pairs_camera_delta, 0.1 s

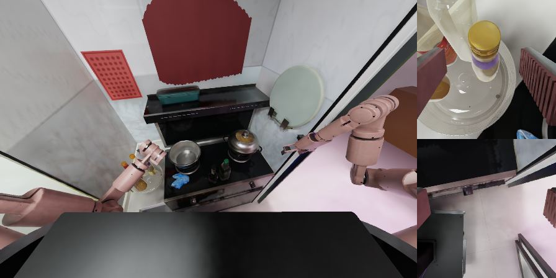R 438 76 626, 0 44 90, 100 -4 2, 81. L -423 136 776, -46 33 82, 60 -57 56, 57. Base. Camera 904, 0 -69 -72

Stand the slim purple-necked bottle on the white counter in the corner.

R: position x=+0 y=+0 z=+0 | L: position x=-13 y=+3 z=+31 rotation rx=+0.9 ry=+0.5 rz=-0.3 grip=+1 | base forward=+0 left=+0 turn_left=+0.0
